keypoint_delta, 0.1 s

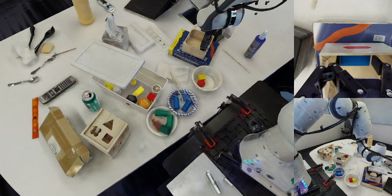R 318 818 736, 0 100 -1, -47 -1 -88, 65. Camera 896, 0 89 45, 100 0 0

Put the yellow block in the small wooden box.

R499444493507501502494501499
